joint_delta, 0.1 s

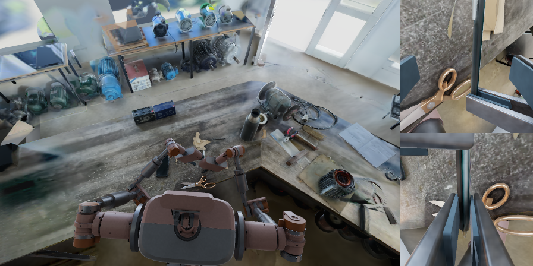R joints 128 -98 -105 -83 31 111 29, 409 -44 104, 0 46 -89, 2 -89 -46, 8. L joints -115 -101 132 -94 -32 91 -55, 458 -15 113, 2 -58 -82, 1 -82 58, 78. Camera -128 -39 1388, 53 3 -84, 7 -100 1

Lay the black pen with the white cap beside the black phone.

R493489491492519492519492
